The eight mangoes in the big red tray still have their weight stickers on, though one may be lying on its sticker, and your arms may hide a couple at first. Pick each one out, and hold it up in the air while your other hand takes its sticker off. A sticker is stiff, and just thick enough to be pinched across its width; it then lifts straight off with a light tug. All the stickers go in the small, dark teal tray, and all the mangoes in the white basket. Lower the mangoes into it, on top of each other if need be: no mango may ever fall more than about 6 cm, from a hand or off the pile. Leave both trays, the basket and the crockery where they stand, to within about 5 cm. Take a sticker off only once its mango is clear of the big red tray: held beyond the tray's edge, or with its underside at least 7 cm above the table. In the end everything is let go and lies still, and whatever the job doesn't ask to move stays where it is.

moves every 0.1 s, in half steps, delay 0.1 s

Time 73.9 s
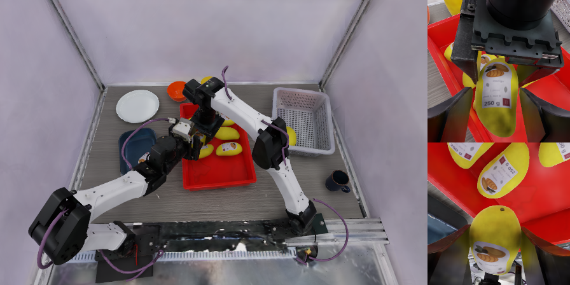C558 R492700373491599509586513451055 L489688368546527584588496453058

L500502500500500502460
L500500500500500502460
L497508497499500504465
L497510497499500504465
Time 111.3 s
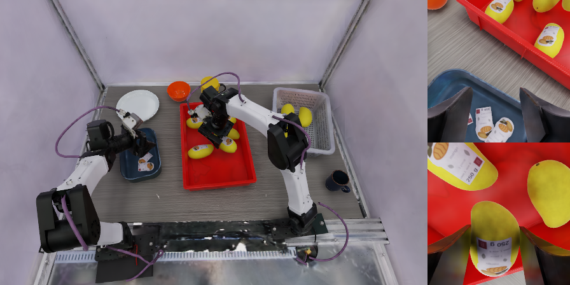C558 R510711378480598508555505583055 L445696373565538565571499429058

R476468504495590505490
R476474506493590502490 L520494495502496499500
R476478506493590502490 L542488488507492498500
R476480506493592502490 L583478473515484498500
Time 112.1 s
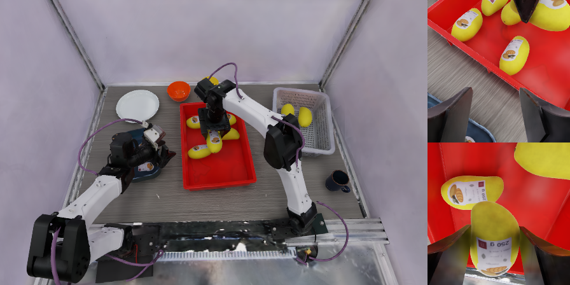C558 R503703379486598517598511515055 L469694361567533566569505428058

R484480504492592500490 L597448506530438487500
R487482503494582499490 L574456527526440488500
R489484503494574499490 L552466548524442487500
R496490501497556497490 L516470568517450488500
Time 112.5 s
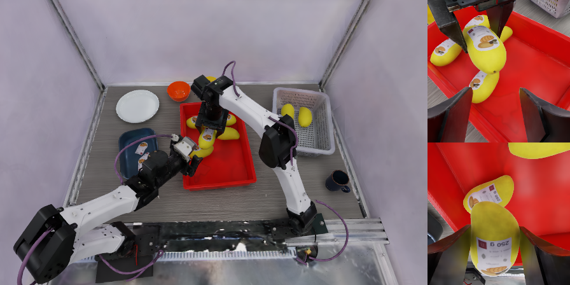C558 R500700380492598518596513474055 L491691355561525575575512435058

R498494501497542495490 L504454573518460486500
R502498500499526496490 L496444559517472484500
R501498502500514494490 L496446542514478485500
R503500503501506494490 L494458532512484486500
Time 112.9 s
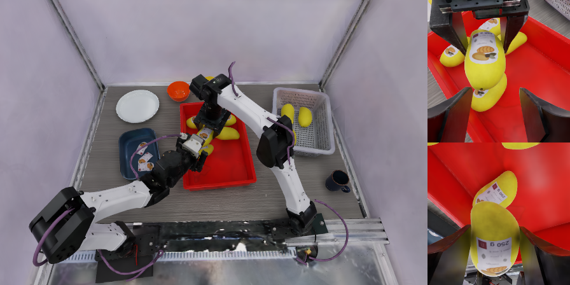C558 R499699380495598518589512456055 L494692361551522583583514446058

R503500503501502494490 L493466527509484490500
L496468526509486490500
L494470525509486490500
L497474522506490491500
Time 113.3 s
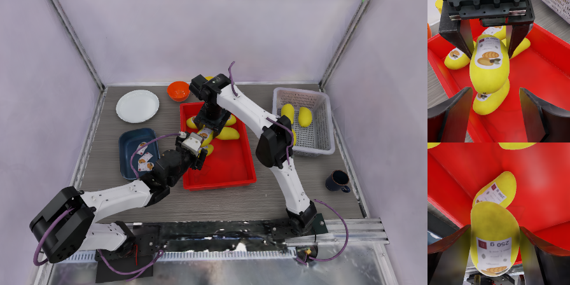C558 R499699380497598518588511454055 L493689362548519586585514449058

L497482514506494493500
L496490507
hold
L498504500
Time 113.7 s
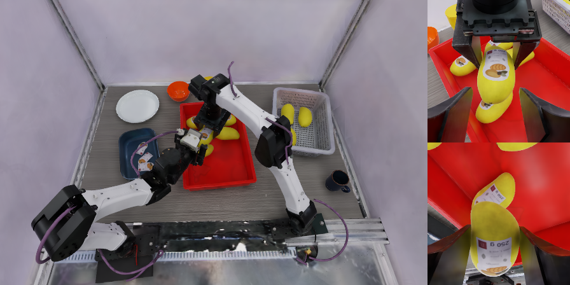C558 R499699380498598518588510454055 L493686365546514588587512453058

L500508498
L500508498
L500508498
L500506498
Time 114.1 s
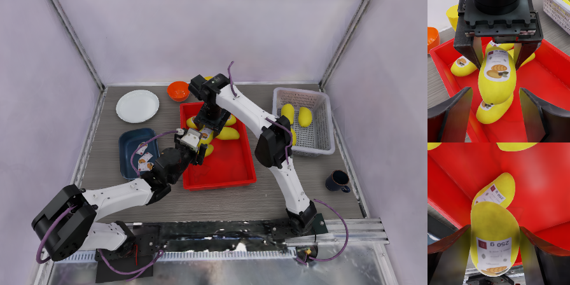C558 R499699380498598518588510454055 L493686365546514588587512453058

L501504496
L501504496
L501504496
L501504496
L500504498
L499504498
L499504498
L500504498
L500504498
L500504498
L509508515496500501500
L519514532494498499500
L526514544494498499500
L531508551495498495500
L528494544500500494500
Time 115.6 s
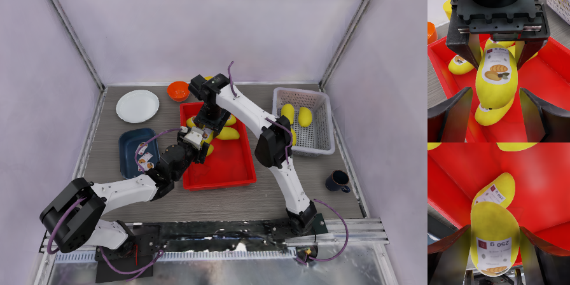C558 R499699380498598518588510454055 L495691369544520588587513453058

L523486539502500490500
L518482525504500491500
L514480518504500491500
L511478513506500491500
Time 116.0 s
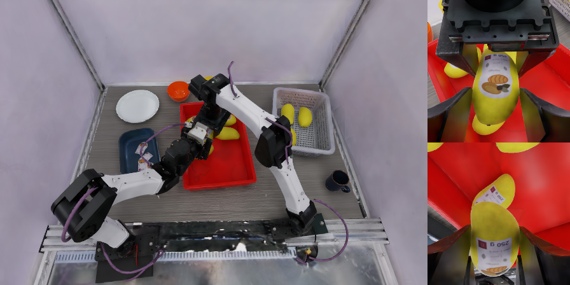C558 R500700381499598519588510454055 L496692372544521587588512453058

R497498497 L511476513506500491500
R497498497 L512476511506500491500
R497498497 L510476511504500491500
R497498497 L510478511504500493500
R497500497 L508478508504500493500
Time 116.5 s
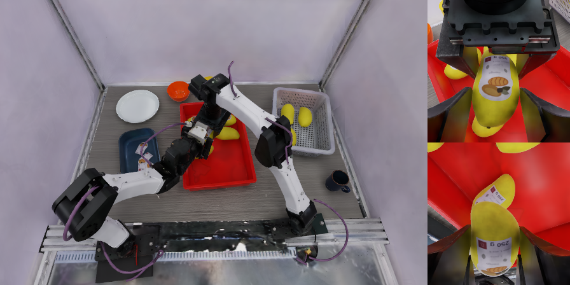C558 R499699381498598518588510454055 L497691373544519588588510453058

L505488503
hold
L499508498
L497508497
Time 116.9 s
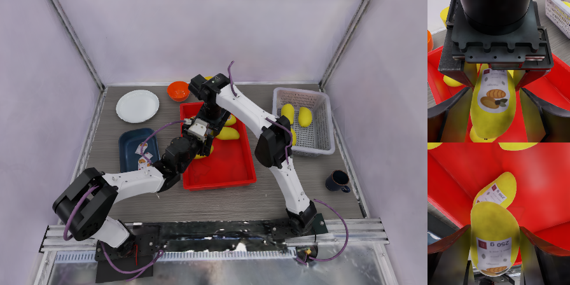C558 R499699380497598518588511454054 L498688374545516588588509453058

L497508497
L497508497
L497508497
L497508497
L497508497
L497508497
L497508497
L497508497
L497508497
L499506498
L499506498
L499506498
L499506498
L499504498
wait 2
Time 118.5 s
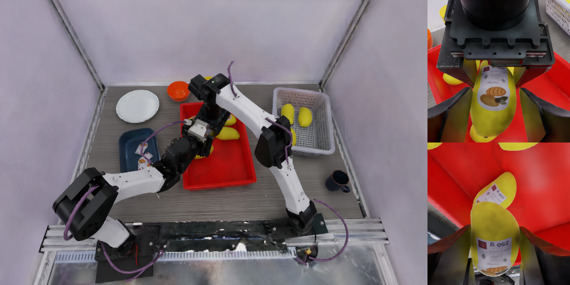C558 R499699380498598518588511454054 L498689374545517588588509453058

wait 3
L498494500502500500500
L496490499503500503500
L496490499
L496490499
L498490500504500501460
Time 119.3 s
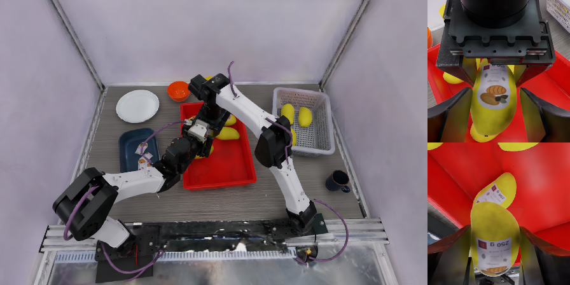C558 R499699381498598518588511454054 L498690374545518588588510453058

L498490500504500501460
L498490500504502501460
R499494498 L496500499501500502460
R499494498 L496500499501500502460
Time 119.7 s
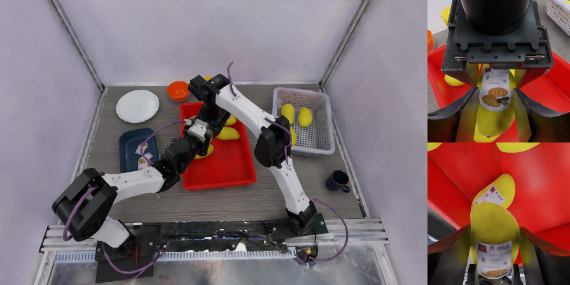C558 R499700381499598518588510454054 L498689374545516588588510454041

R500494498 L499500498500500502460
R500494498 L499498498
R500494498
R500496500
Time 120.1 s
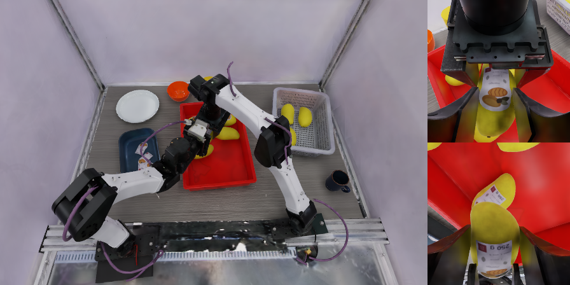C558 R499700380499598518588510454054 L498689374545517588588511453041

R502496500
R502496500
R500496500
R500494498
R500494500
R500494500
R500494500
R498494500
R498494500
R498494500
R500494500
R500494500
R500494500
R498494500
R500494500
R500494500
R500496500
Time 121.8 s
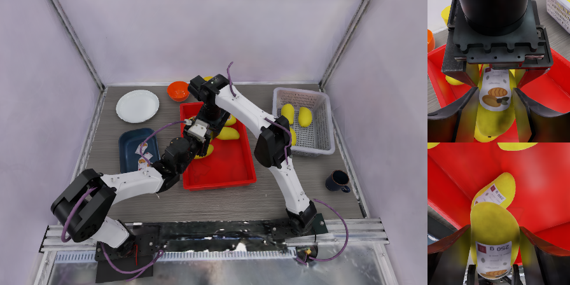C558 R499700380498598518588510454054 L497688374545517588588511453041

R500496500
R500496500
R500496500
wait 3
L501490502
L502480500
L502470499
L501460494
R501504502 L492454475
R503508503 L482452458
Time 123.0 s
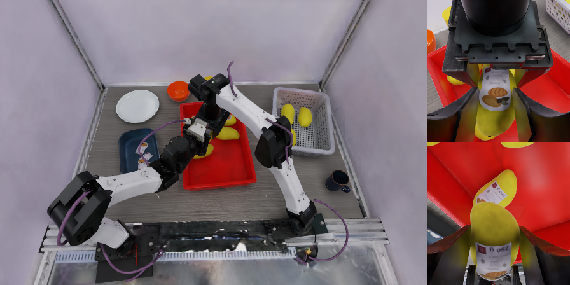C558 R499699380497598518588511454054 L497686373545518588587511453041

R527508507501498496490 L451454450499498498490
R553506511501494496490 L420470449494496499490
R606502522501486494490 L377504473483494504490
R643494538503480497490 L351528496473492508490
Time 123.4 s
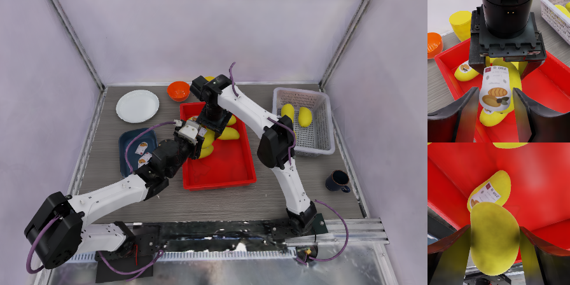C558 R505700379499599516589508456054 L487677365544516588588510454041

R665490548505472497490 L343548510467494508490
R667492548504468499490 L352560506461502509490
R659500542504460499490 L364572501459508508490
R654506536501458496490 L370574498459512506490
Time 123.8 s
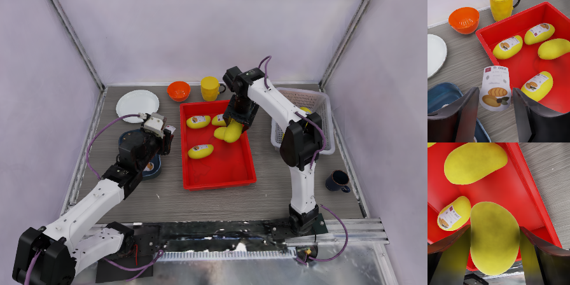C558 R530696385500598518591507460054 L461680369533528590593507464041

R654510535501456496490 L391574499466516504490
R656508537501456496490 L408570504470518503490
R660508536500456498490 L438572507479520501490
R660504536500454498490 L454570509485520502490
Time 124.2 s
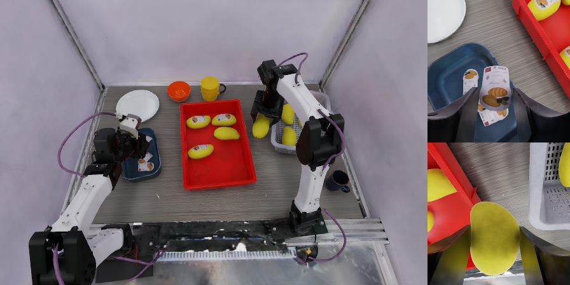C558 R556695390500598518596505472054 L438695368529547583594501466041

R660506536500454498490 L474572512493518502490
R660506538501454496490 L484584513498514501490
R657520539501454496490 L491594512500510502490
R654544535495454497490 L493596513501508502490
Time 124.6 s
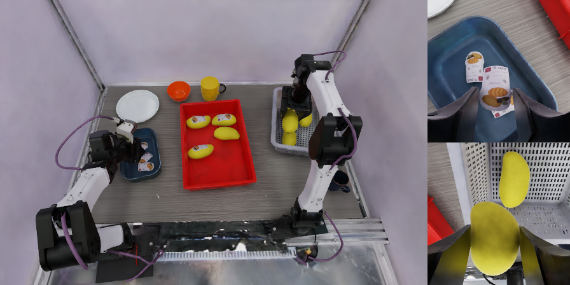C558 R587692396501597523599502488054 L432711367532557576593497463041

R626594517490456498490 L493564519508506502490
R599628508492460500490 L494536525512506503490
R555648501493466502490 L496506526516506502490
R528658503497472503490 L498492526516506502490
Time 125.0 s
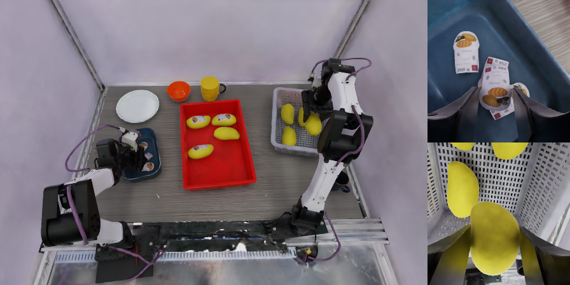C558 R607704394500599517600500501054 L432722367532559574593497462041

R510638519503480503490 L500492518512506501490
R504624526507486504490 L501494513508506500490
R502598532507490504490 L502498509506506500490
R501586527507494504490 L502498509506506500490
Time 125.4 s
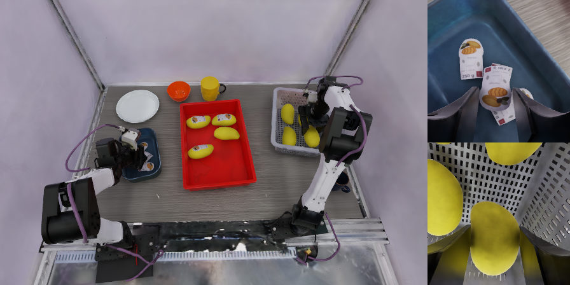C558 R607719393499599517600499508054 L431721368532557575592498462041

R499568520503496505490 L502498507506504500490
R497556514500496506490 L501498504
R496546509499496506490
R494542507496496507490
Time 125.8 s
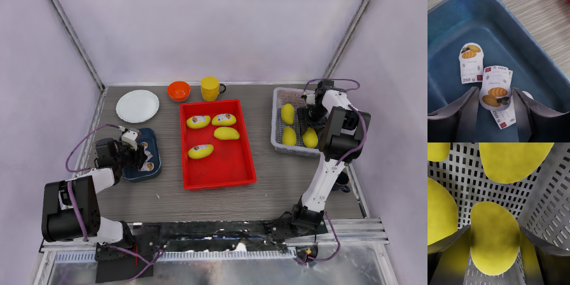C558 R608722396500598521600498509054 L432720369534555576592499460041

R493544502494496507490
R494544500494496507490 L500504498
R494538499494498507490 L500504498
R496524499
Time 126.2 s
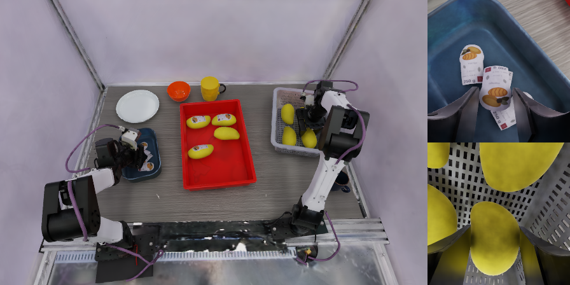C558 R607726396498598518599500510054 L432721370534555577592500460041

R498506500
hold
hold
hold
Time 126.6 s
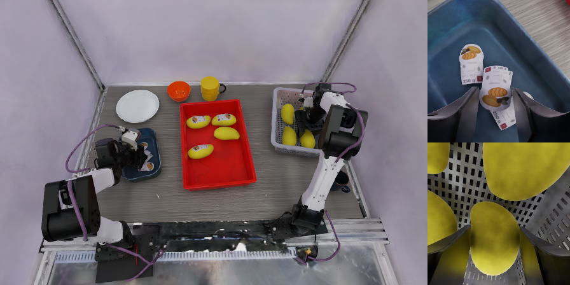C558 R607728396496598518599502511054 L432721370534555576592500460041

hold
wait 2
R500498498500500500514 L500502500498500500518
R500498500500500500512 L500500500498500500518
R500498498500500500511 L500500500498500500517
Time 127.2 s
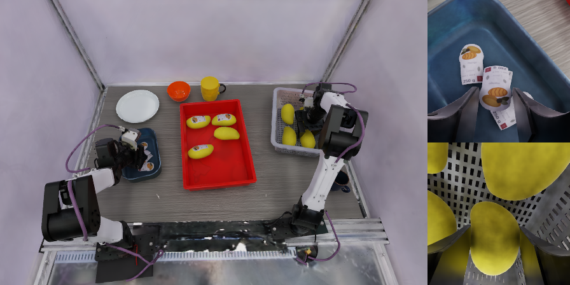C558 R607728396496598518599502510060 L432721370534555576592499460048

L500500500
hold
hold
hold
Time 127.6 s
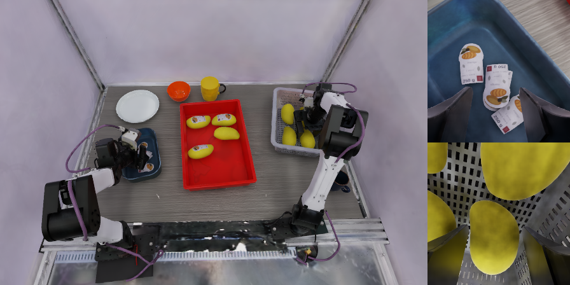C558 R607728396496598518599502510066 L432721369534555576592499460058

R500472500 L500478500
R500448500 L500454502
R500394500 L503420505504502499500
R500342506 L507388514511506499500
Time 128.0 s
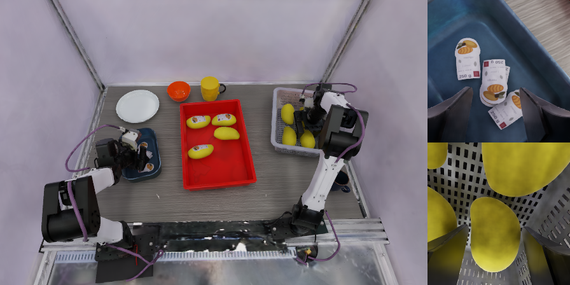C558 R607726395496599516599502510066 L432720368534557574592497460058

R476316504507490504500 L529384516516524494500
R447316489508478508500 L552398513517540488500
R389368464505458520512 L570424507518554484500
R342418454503440530512 L581436506521562483500
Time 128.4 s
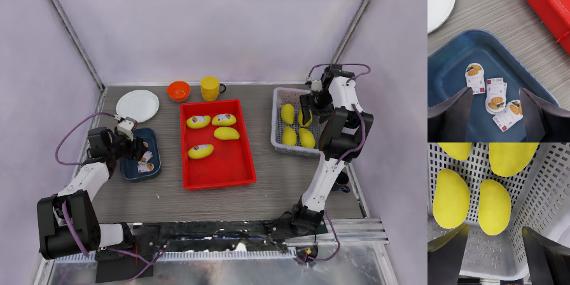C558 R605701398494597523599503516068 L436703372544549575587498450058

R309458454503428536509 L571450505520554486500
R301478456504422540500 L559460504517546488500
R306488460508424541500 L537470501514530493500
R311486465512424542500 L527474500512520495500
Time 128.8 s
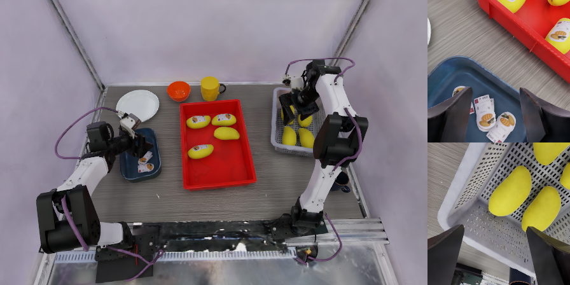C558 R577697392471594517585518550077 L443699373561542567575497434058

R312482469516426543500 L518478500509514498500
R309478479520426544500 L514480501509510498500
R309480481521426547500 L512480503508510500500
R309482479519424546500 L511482505508508500500
